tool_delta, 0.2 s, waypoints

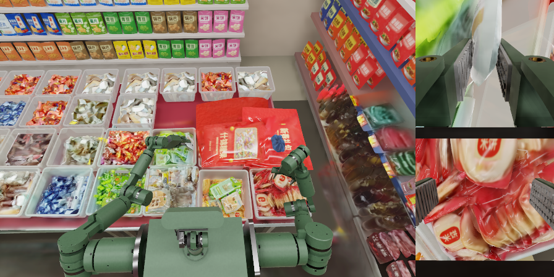R 406 1187 509, 2 100 5, 92 0 -40, 82. L -138 1300 826, 51 73 45, 73 -65 23, 21. Camera 1403, 0 83 55, 100 0 0

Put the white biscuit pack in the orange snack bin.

R500500500500500500503 L500500500500500500495
